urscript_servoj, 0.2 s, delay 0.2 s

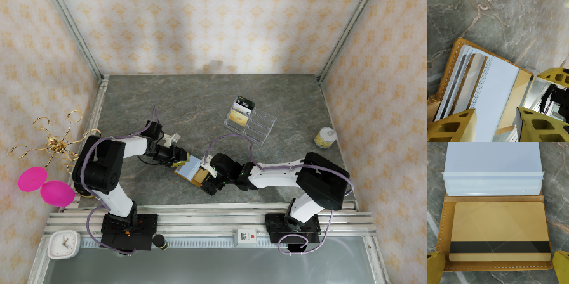R joints 61 89 37 -2 3 3, 181 6 30, 33 50 -80, 84 -55 0, 84. L joints -10 96 40 -19 50 -20, 242 105 38, -2 -78 -62, 1 -62 78, 27. Camera -189 15 960, 49 -2 -87, -1 -100 2
servoj([1.0641, 1.5551, 0.6455, -0.0271, 0.0480, 0.0577]) # right
rq_move(24) # right
servoj([-0.1779, 1.6670, 0.7008, -0.3291, 0.8721, -0.3572]) # left
rq_move(181) # left

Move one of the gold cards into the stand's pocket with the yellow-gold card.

servoj([1.1787, 1.2957, 0.6127, -0.2139, 0.2565, 0.3010]) # right
rq_move(53) # right
servoj([-0.1916, 1.5995, 0.7178, -0.3605, 0.8666, -0.3771]) # left
rq_move(179) # left
